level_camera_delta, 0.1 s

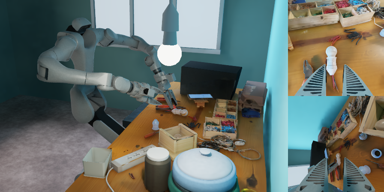R 92 601 1607, 69 45 57, -25 88 -40, 49. L 198 758 1899, 43 87 -24, -50 0 -86, 52. Camera 828, 0 34 94, 100 0 0

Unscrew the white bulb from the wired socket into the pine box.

R498499499506501501499 L495507517499495499499
